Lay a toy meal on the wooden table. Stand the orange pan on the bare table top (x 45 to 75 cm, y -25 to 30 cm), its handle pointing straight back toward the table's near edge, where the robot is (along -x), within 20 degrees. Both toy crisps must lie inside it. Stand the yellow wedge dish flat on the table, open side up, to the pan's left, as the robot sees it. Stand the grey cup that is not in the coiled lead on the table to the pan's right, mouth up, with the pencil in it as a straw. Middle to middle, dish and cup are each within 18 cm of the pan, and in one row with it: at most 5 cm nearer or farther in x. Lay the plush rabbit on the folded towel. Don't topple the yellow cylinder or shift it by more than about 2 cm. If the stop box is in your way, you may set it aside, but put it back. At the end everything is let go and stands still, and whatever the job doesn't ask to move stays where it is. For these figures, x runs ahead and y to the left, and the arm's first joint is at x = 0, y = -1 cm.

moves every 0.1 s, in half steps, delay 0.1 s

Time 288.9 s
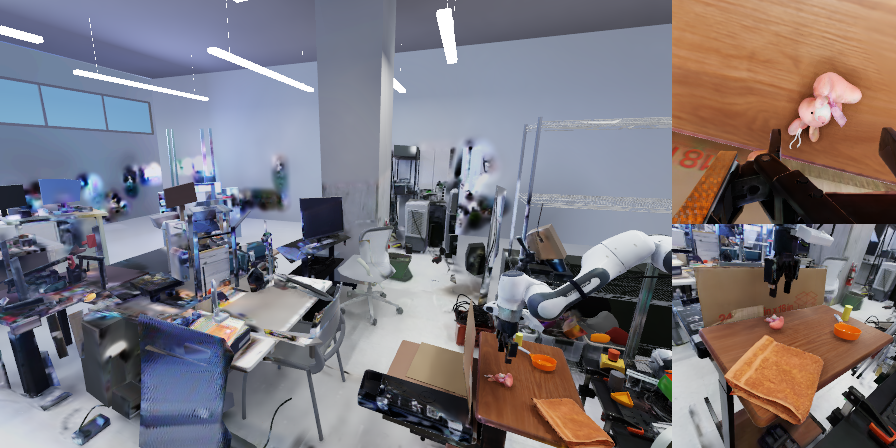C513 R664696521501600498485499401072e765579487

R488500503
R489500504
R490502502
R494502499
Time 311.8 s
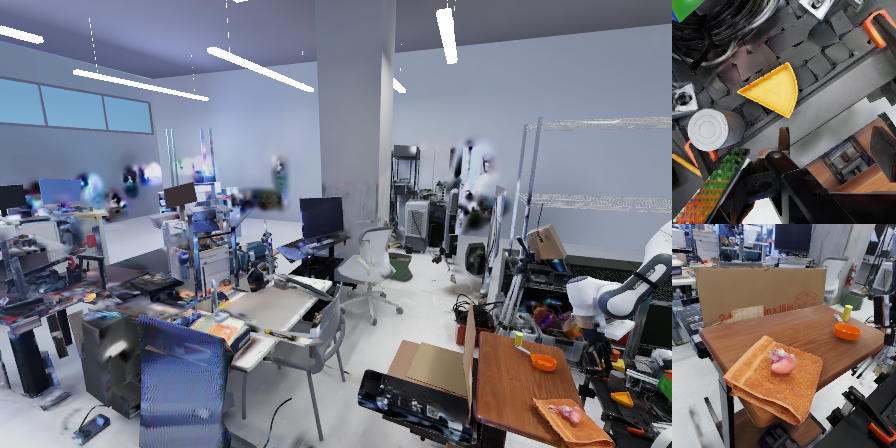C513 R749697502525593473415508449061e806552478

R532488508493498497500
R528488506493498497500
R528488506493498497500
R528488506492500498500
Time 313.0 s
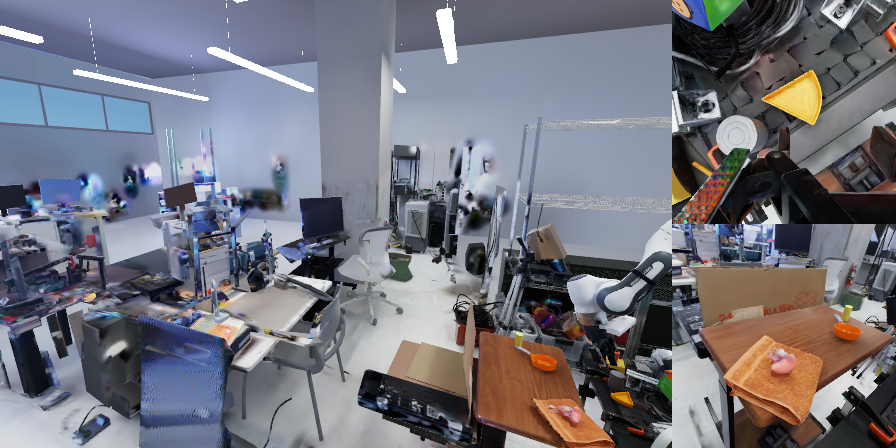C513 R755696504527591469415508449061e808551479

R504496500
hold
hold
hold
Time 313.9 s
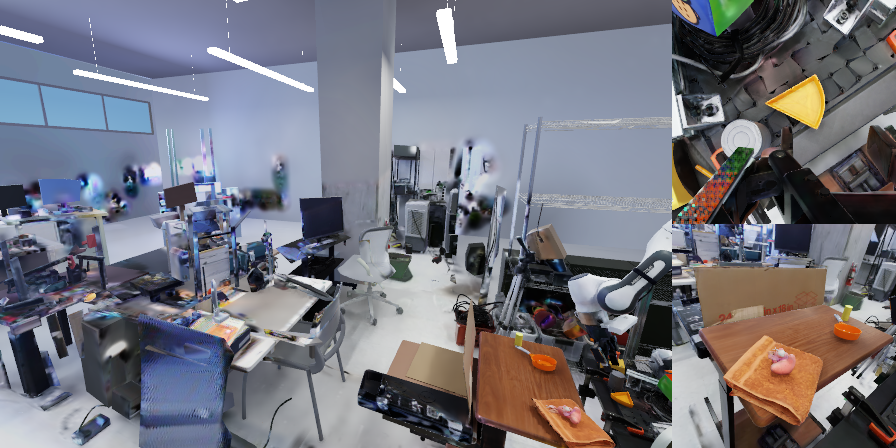C513 R757696504528591468415508448052e809551479

R518578449502500501481
R510588454502500501492
R504588464
R497576479
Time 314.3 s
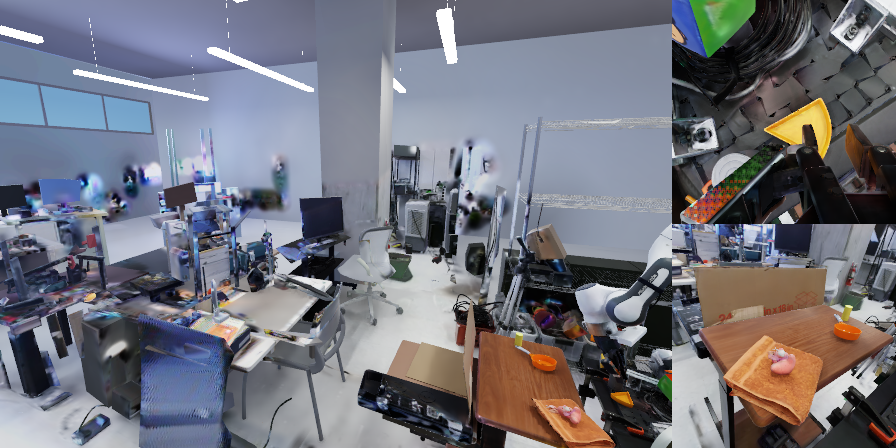C513 R761704497528590468415508448028e807552479

R493564492
R490558498
R487550500
R485546499
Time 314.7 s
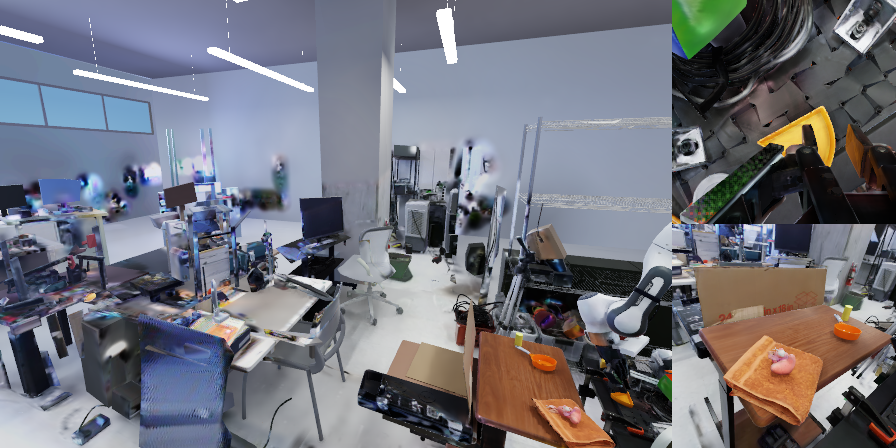C513 R763711495529590468415508447028e800554479

R484542501
R483540503
R482538505
R482538505
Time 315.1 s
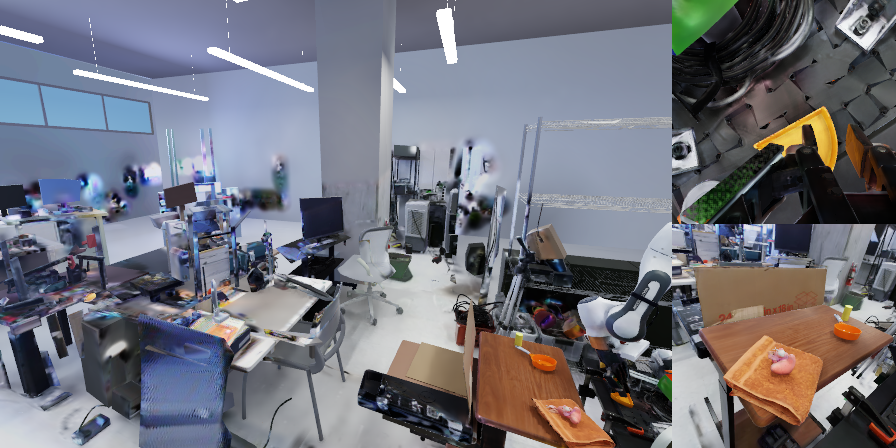C513 R763714494529590468415508447028e796555480

R482538505
R482540505
R484534506
R484530506
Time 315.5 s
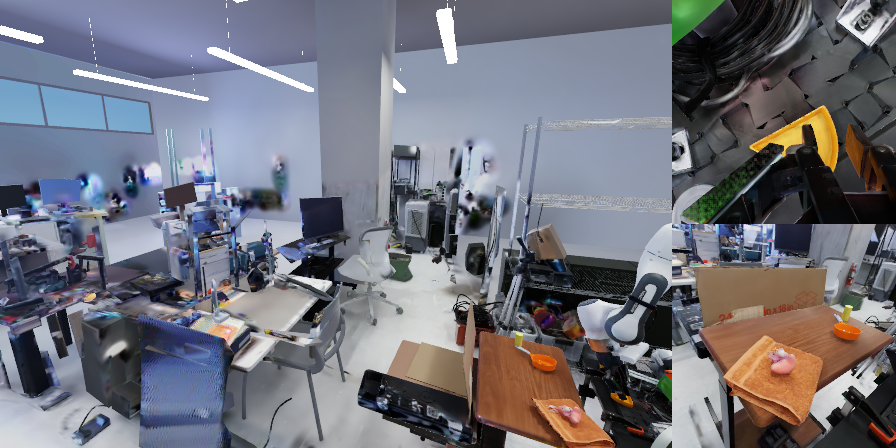C513 R763717494529590468415508447028e793556480

R483524508
R481520507
R481520507
R484520506
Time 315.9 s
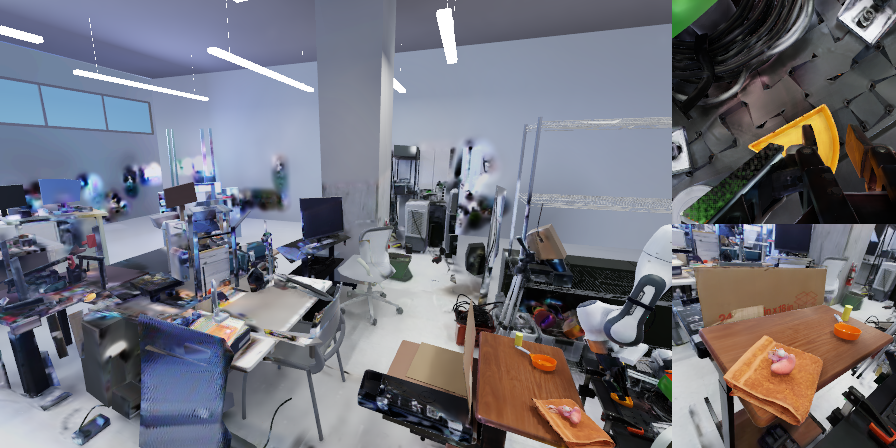C513 R763718494529590468415509447028e792557480

R489518506
R494514504
R496508503
hold
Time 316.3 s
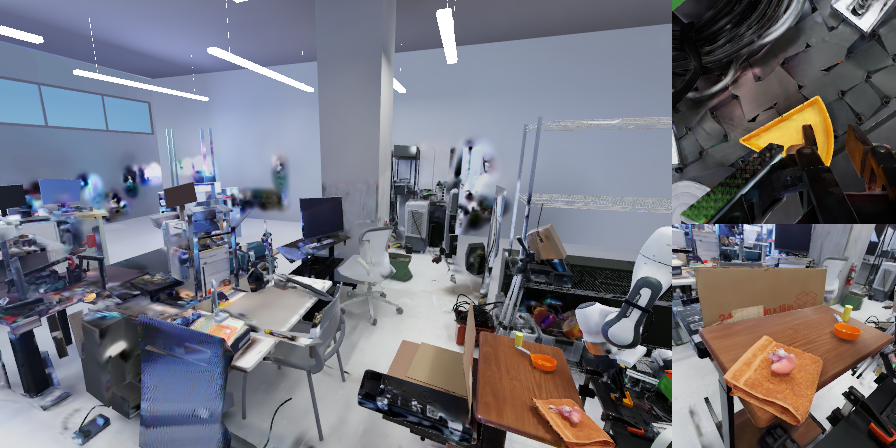C513 R761720495528591469415509448028e789558480

hold
R500496500
R500496500
R501496498
R501496498
R501496498
R501496498
R501496498
R501496498
R501496498
R501496498
R501496498
R501496498
R502496496
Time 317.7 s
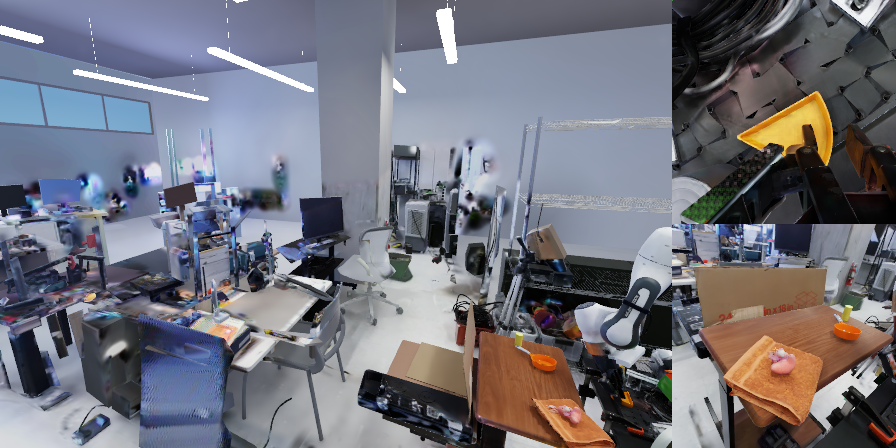C513 R760721495528591469415508448028e789559481

R504498497
R504498497
R504500497
hold
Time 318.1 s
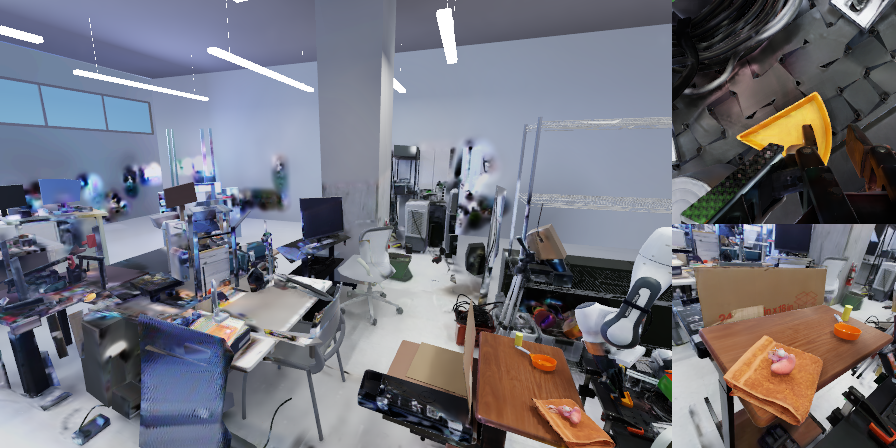C513 R760720495528591469415508448028e789559481

hold
hold
R500500500500500500472
R500500500500500500472
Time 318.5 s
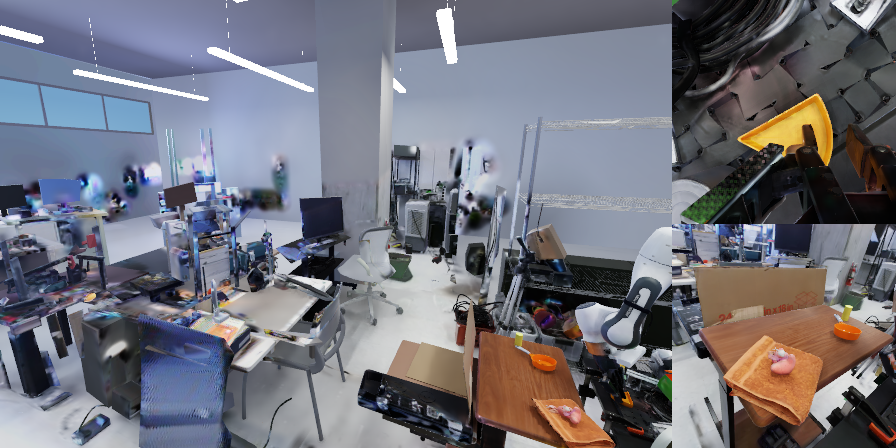C513 R761720495528591469415508448026e789559481

R500500500500500500475
R500500500500500500486
hold
hold
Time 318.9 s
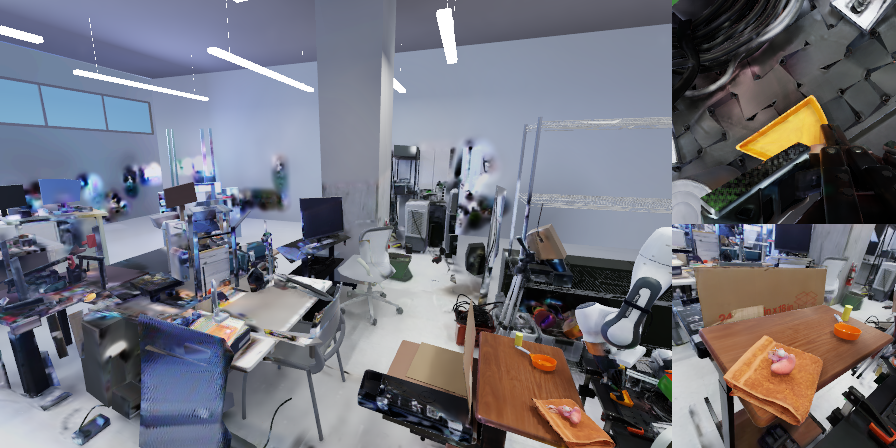C513 R761720495528591469415508448002e789559481

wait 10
R495478502
R488458503
R462450506
R439452513
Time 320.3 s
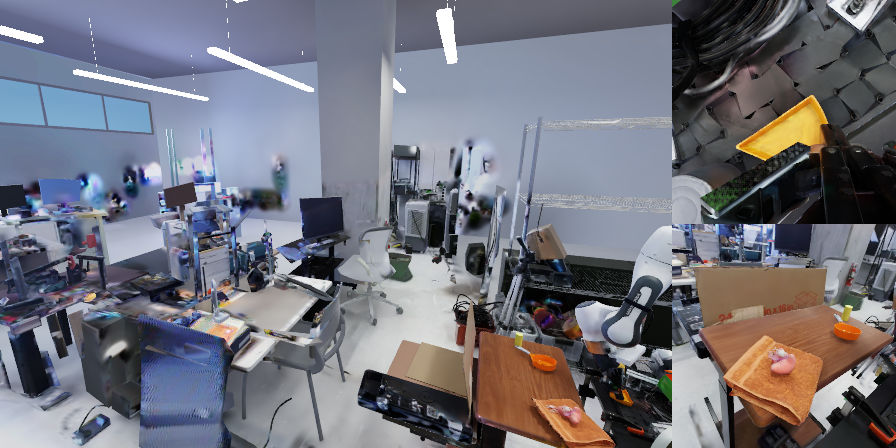C513 R759718495527591469415507448002e791558480

R445466514
R434478518
R427486519503500495498
R440494516502500492498
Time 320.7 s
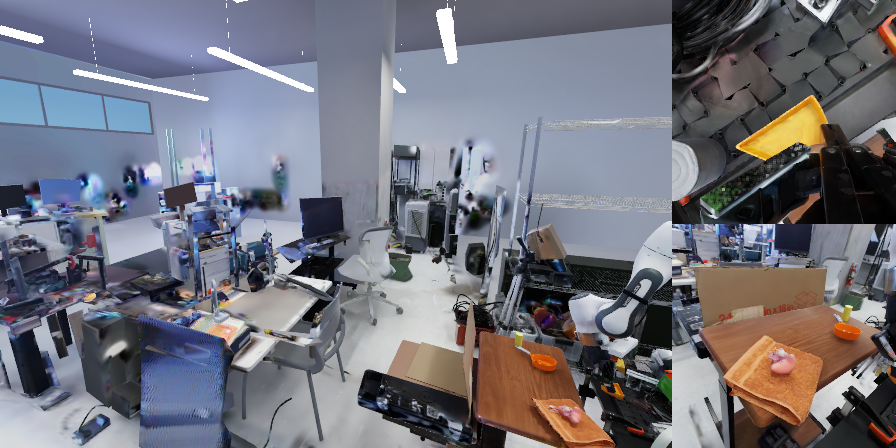C513 R751712496524592468414505448002e793556480

R431500516502498492498
R423506519502498490498
R437512517502498490498
R428514517502500490498
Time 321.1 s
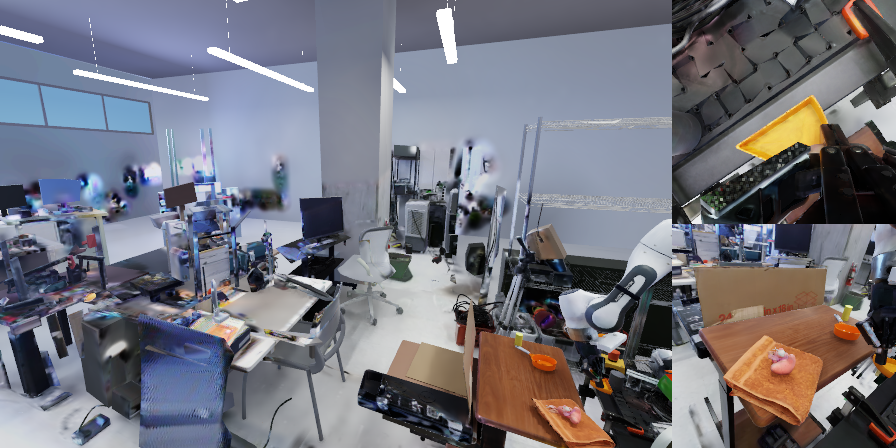C513 R741709498523592468414504448002e791558480

R421514518502500490498
R436514514502500490498
R426514516502500490498
R419514517500500491498
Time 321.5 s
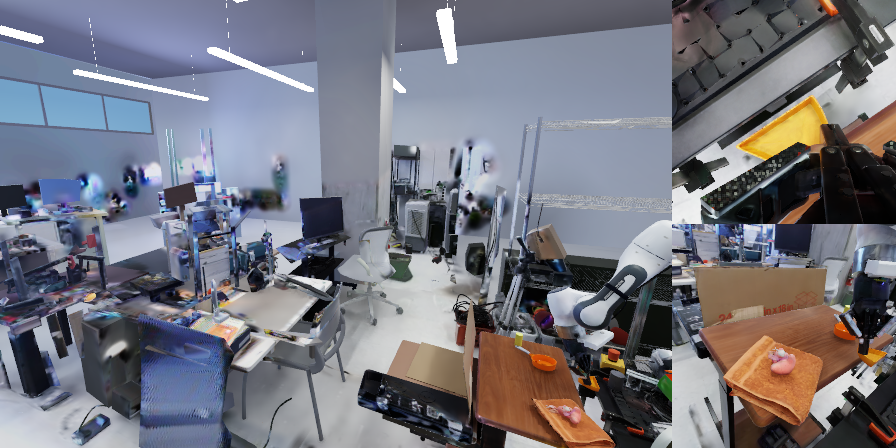C513 R731708500524592468415504448002e786560480

R432514512500500491498
R424514515500500491498
R416514514502500492498
R431516512502502492498
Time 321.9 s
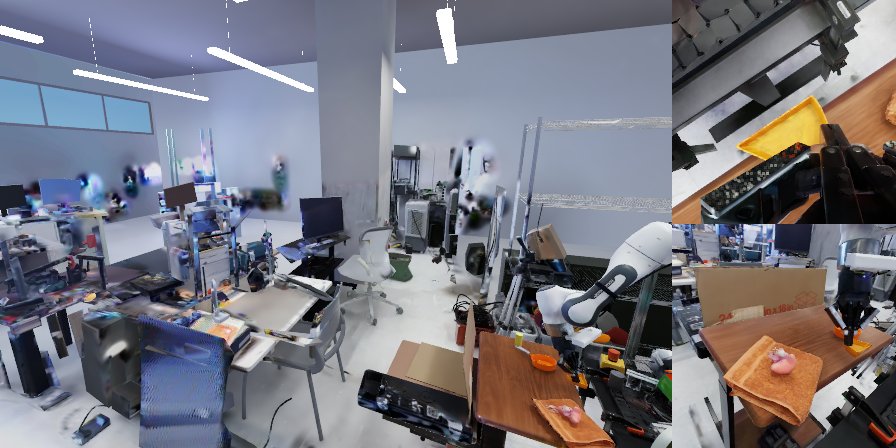C513 R722707502524592469415505448002e781564481

R423516513500502491498
R416518514500502491498
R431518512500500491498
R422520512500500491498
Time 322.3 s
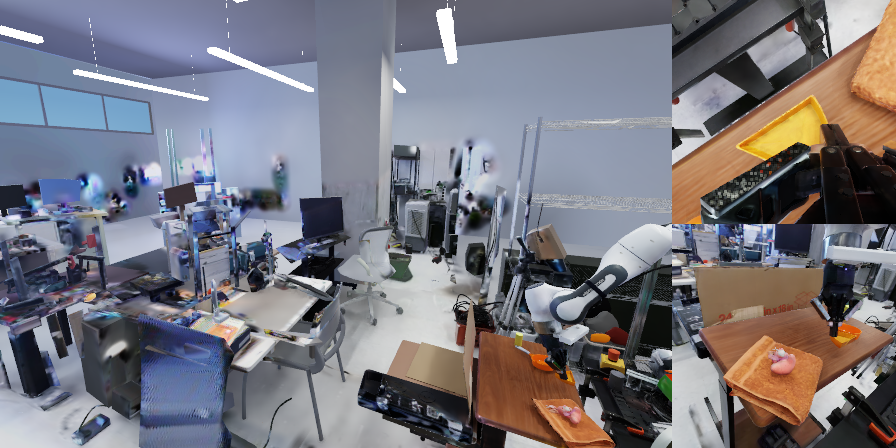C513 R711705504524592469415505448002e776567482

R416522514500502491498
R431524512499502493498
R423528513499502493498
R423532513499502493498
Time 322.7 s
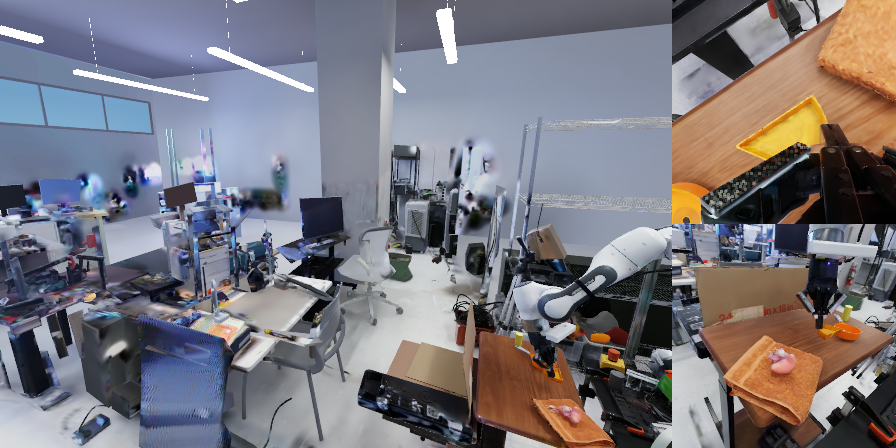C513 R701704506525592469415505447002e771572483

R431532512499502493498
R443546509499502493498
R458556505499502493498
R469562501500502491498
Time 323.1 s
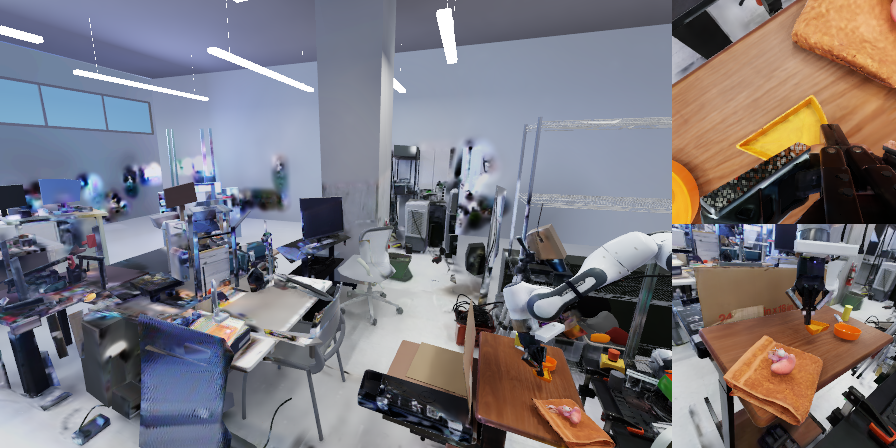C513 R693706508525592469415505447002e766578484

R474560499500502491498
R479550497499502493498
R484544497499502493498
R488542497498502495498
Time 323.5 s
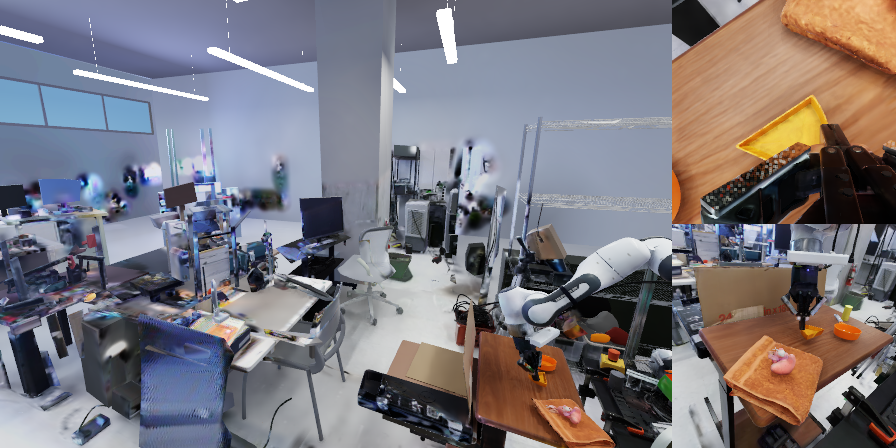C513 R690711509526592470415506447002e763582485

R491542496498502495498
R494544495498502495498
R493544497
R493540497
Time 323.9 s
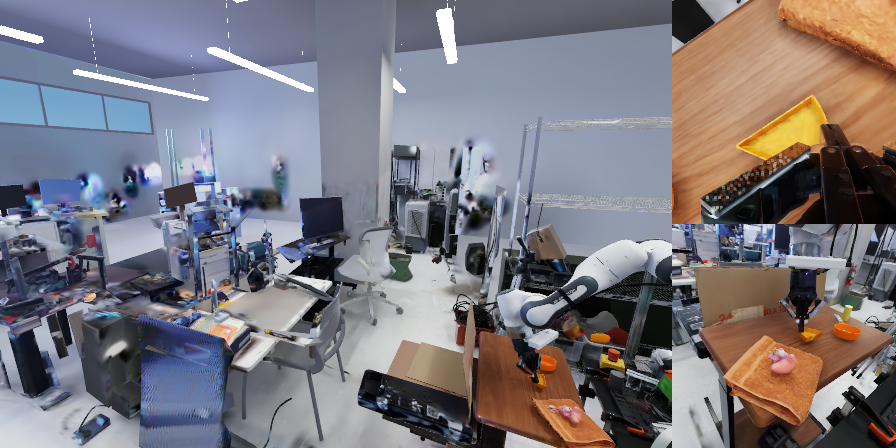C513 R690713509526591469415506448002e761584486

R491536496
R491532496
R491530496
R490528498
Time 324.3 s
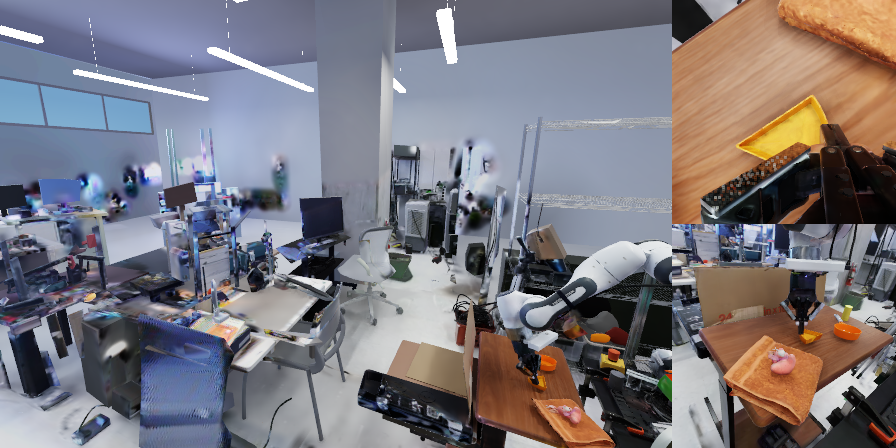C513 R690715509526591469415507448002e761585486

R492526498
R494518499
R496510498
hold
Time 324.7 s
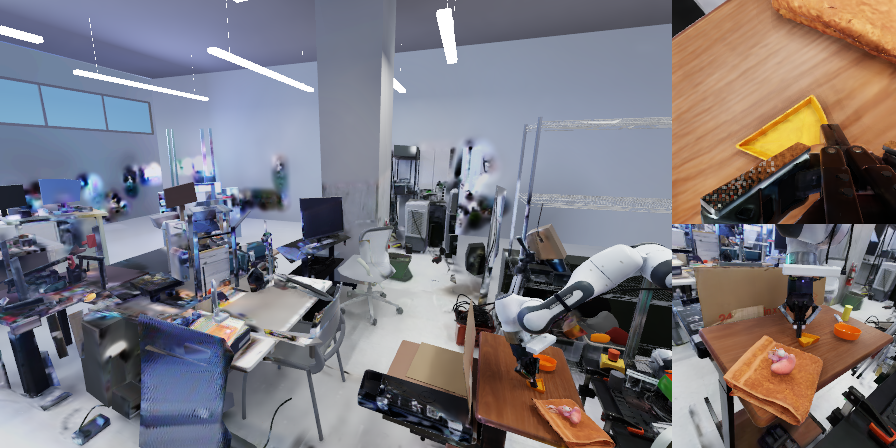C513 R689718508527591468415507448002e759588486

hold
hold
R503502499501500498515
R503502499501500498515
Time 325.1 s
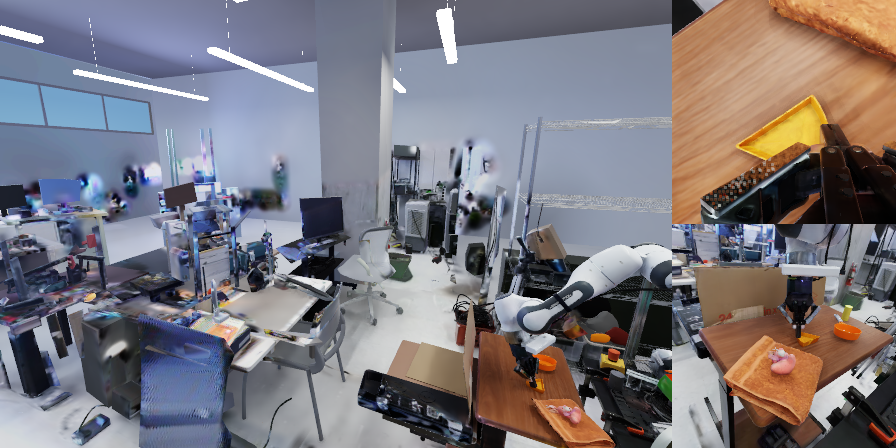C513 R689718508527591468415507448003e759588486

R503502499501500498513
hold
R498492499
R498490499
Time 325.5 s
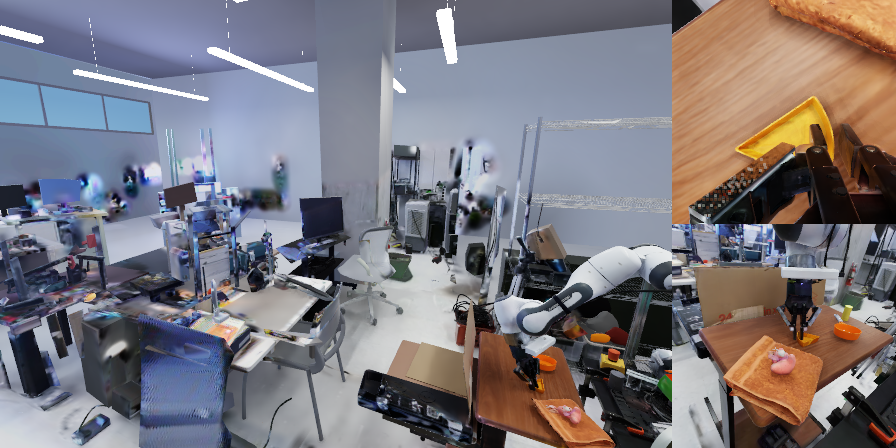C513 R689719508528591468415508448017e758589486

R500490500
R504492502
R506494501
R506494501
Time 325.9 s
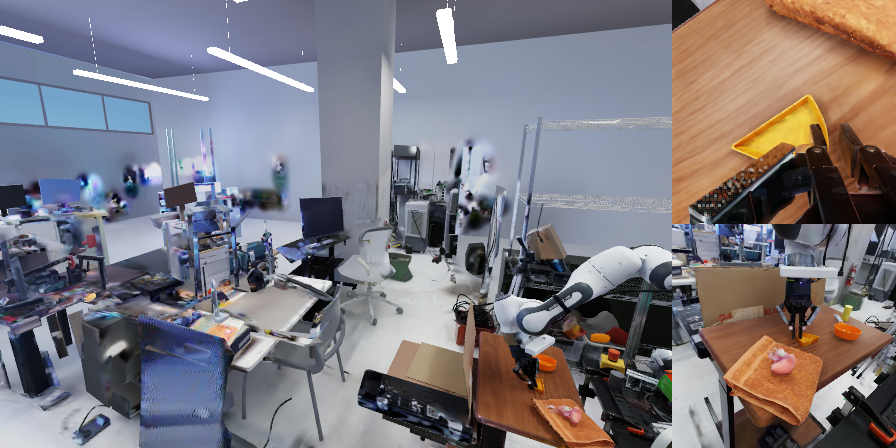C513 R688719508528591469415508448017e758589486

R506494501
R506494501
R506494501
R504496500
R504498500
R504500500
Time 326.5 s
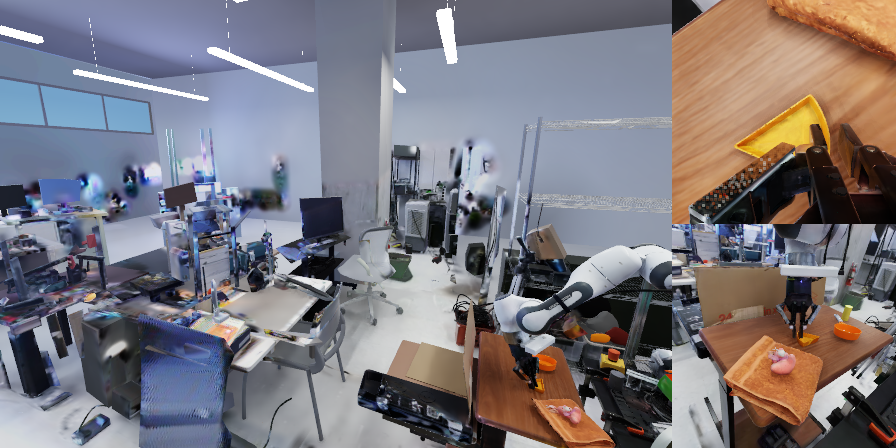C513 R688718508528591468415508449017e758589486

R504500500
R504500500
R504500500
hold
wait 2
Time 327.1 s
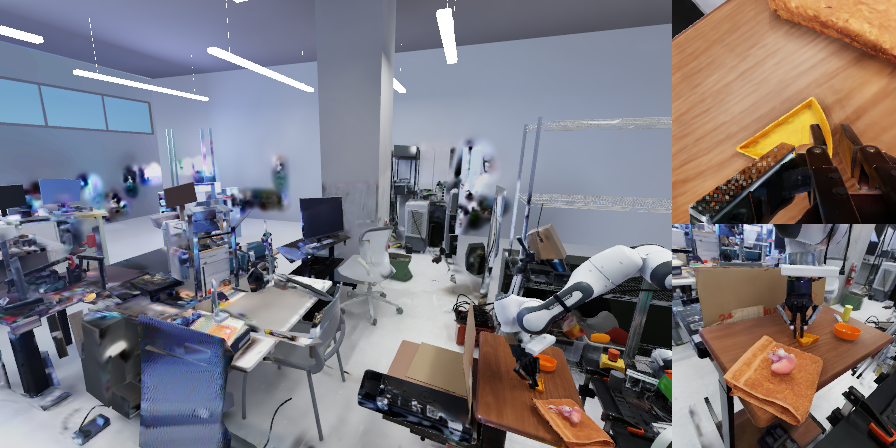C513 R689718508528591468415508449017e759588486

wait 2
R499480502
R499458502
R508446506504486502500
R521440512505474503500
R533450515506460505500
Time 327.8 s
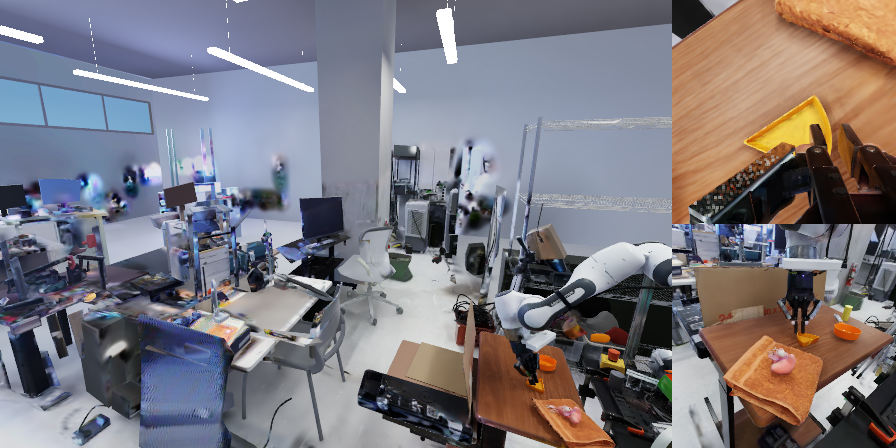C513 R689713509528591471416509446017e760586485

R538460518508454506500
R542472520508450506500
R540480523509448509500
R537484524507446512500
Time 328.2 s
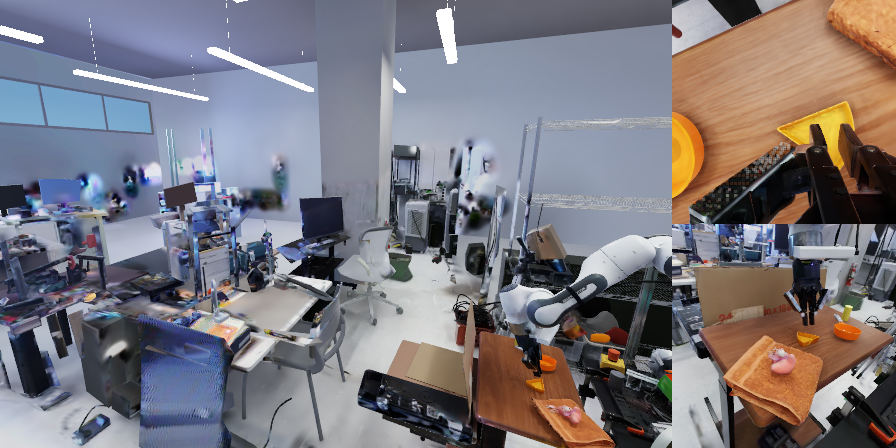C513 R695707512533593482430511429017e764579483

R537484524507446512500
R536484526507446514500
R535482525507446514500
R535482525506446516500
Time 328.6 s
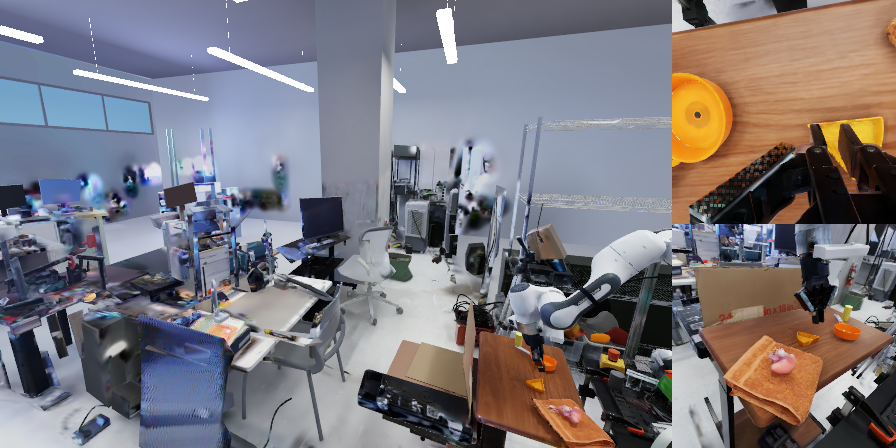C513 R700704516532595495451512414017e769573481

R534482522506446516500
R534480522504446515500
R534480522503446517500
R534478522503446517500
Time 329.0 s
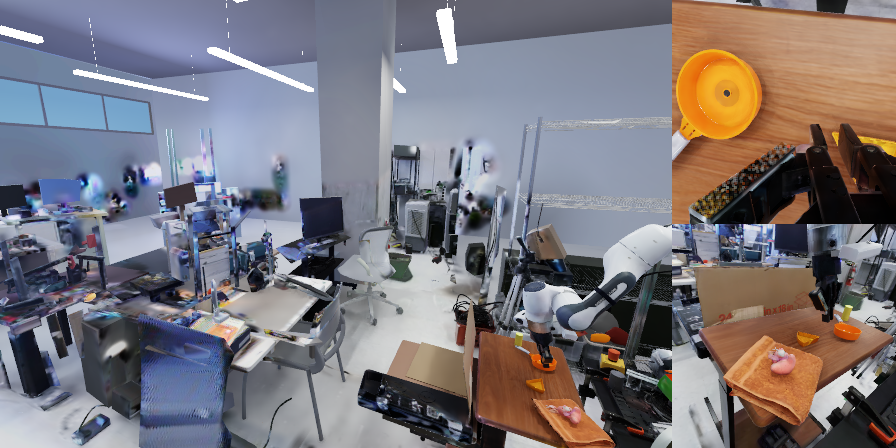C513 R706702520527596506475513404017e776567479

R533478524503446517500
R533478524501446516500
R531476523500446518500
R530476525499446517500
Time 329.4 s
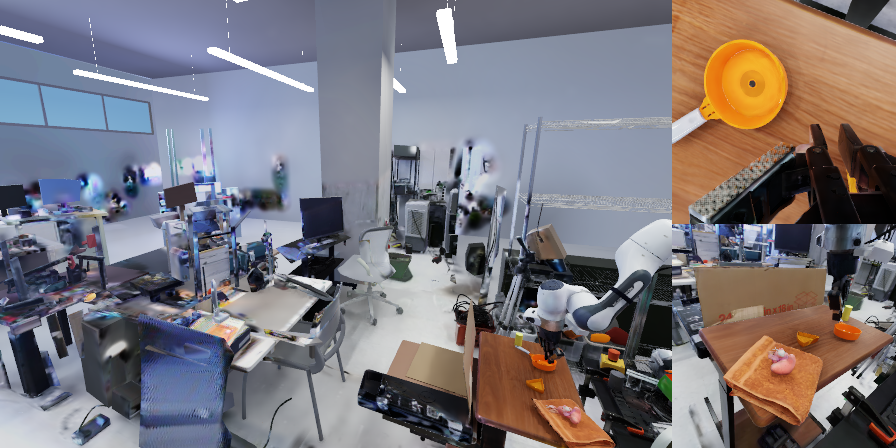C513 R712700523518597513500514401017e784561479

R531474528499446517500
R530474530498446519500
R528474531498446519500
R518478524498460514500
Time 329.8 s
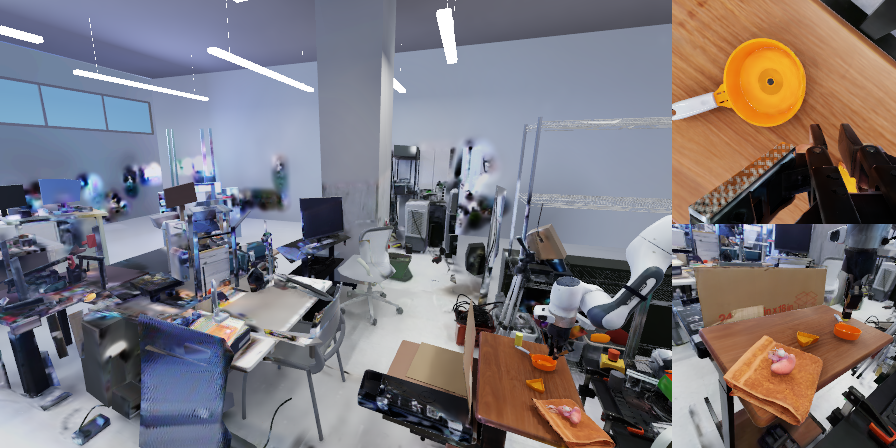C513 R717698527508598516526513404017e792557480

R514478522499464513500
R509478519499468513500
R506480520499468513500
R502482519499474511500
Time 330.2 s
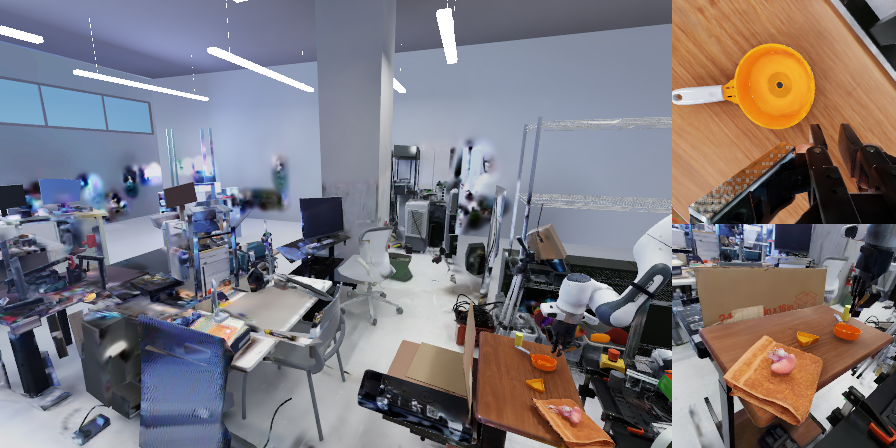C513 R721696529501599515542513410017e798555480

R501484516498478510500
R499484515497478512500
R499484517497478512500
R499484517497478512500
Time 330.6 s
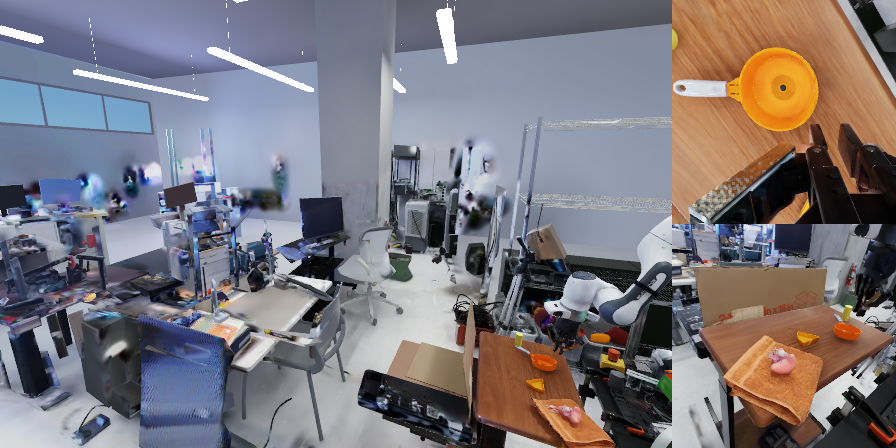C513 R724695530497599514552514416017e801554480

R493484514499484511500
R490486513500490509500
R485488508501496507500
R483490508499498506500
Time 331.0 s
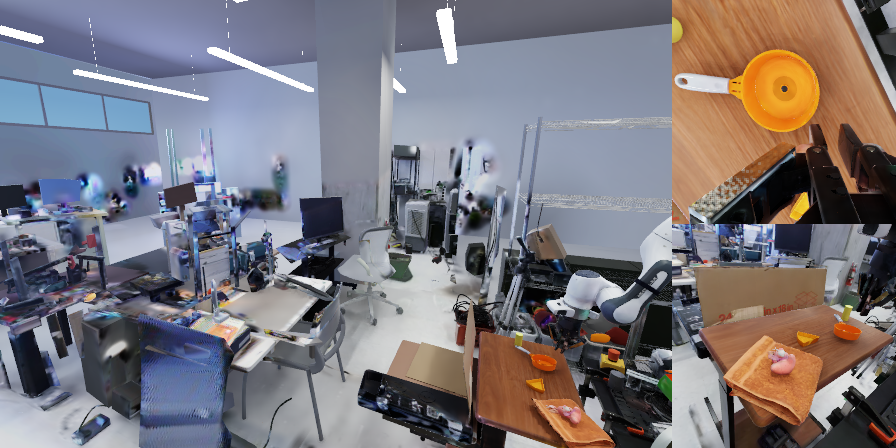C513 R725694531494599513558514420017e803553480

R482490509499498506500
R483490512499498506500
R485490513
R489494510
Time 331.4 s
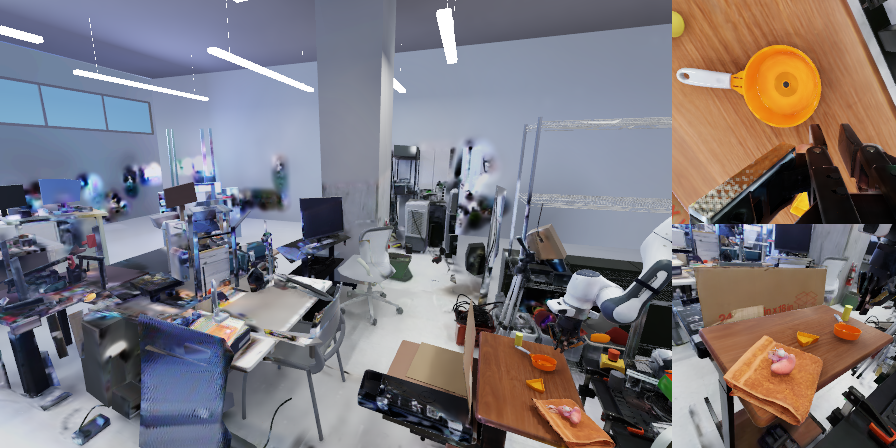C513 R725694531492599512558515420017e804553480

R492496507
R494498504
R495500502
hold
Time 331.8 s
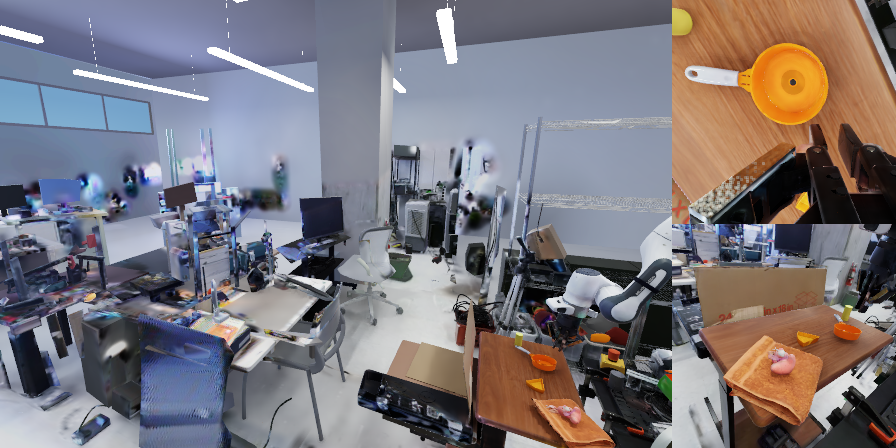C513 R724693532491599512558516420017e804553480

hold
hold
R500504500
R500504500
R500504500
R500504500
R500504500
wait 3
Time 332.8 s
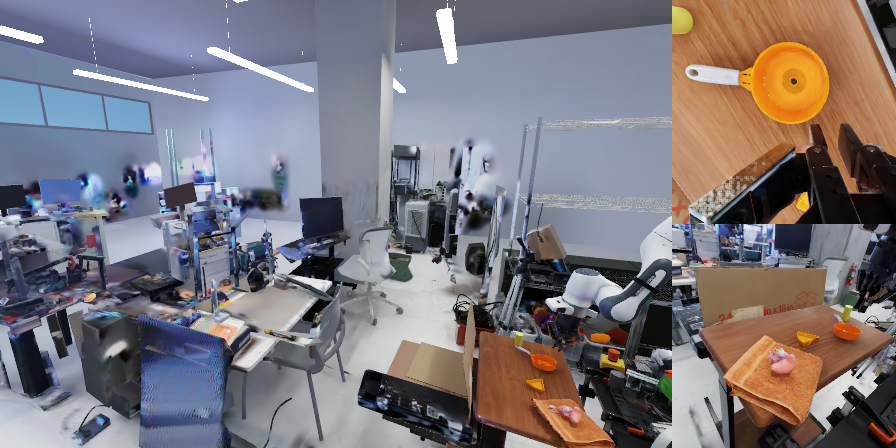C513 R723693532491599512558516420017e804553481

hold
hold
hold
hold
R509522504500502500515
